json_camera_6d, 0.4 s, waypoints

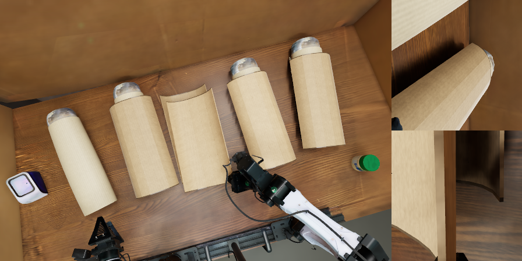R 130 182 917, -48 12 87, 87 -9 49, 4. L -290 299 781, -33 -78 53, -9 -53 -84, 63. Camera 1034, 0 -16 -99
{"right": {"position": [0.130, 0.182, 0.917], "rotation": [-0.133, -0.989, 0.062, 0.868, -0.086, 0.489], "gripper": 0.004}, "left": {"position": [-0.290, 0.299, 0.781], "rotation": [-0.940, 0.327, -0.102, -0.093, -0.531, -0.842], "gripper": 0.063}}

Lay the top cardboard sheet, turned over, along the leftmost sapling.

{"right": {"position": [0.124, 0.156, 0.839], "rotation": [0.005, -1.000, 0.014, 0.815, 0.013, 0.579], "gripper": 0.000}, "left": {"position": [-0.228, 0.272, 0.791], "rotation": [-0.966, 0.255, -0.036, -0.092, -0.471, -0.877], "gripper": 0.065}}
